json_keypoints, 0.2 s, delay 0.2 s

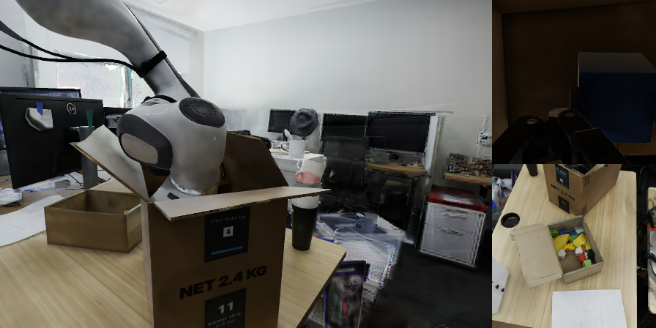R 506 -177 79, 27 39 -88, 82 -57 -1, 50. Camera 136 -593 382, 80 57 -20, 59 -81 5
{"arm": {"points": [474.4, -224.5, 184.3, 477.5, -157.3, 78.9, 535.3, -197.6, 78.5]}}

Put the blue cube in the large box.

{"arm": {"points": [481.9, -226.5, 180.4, 503.2, -166.4, 77.6, 528.6, -184.0, 77.2]}}
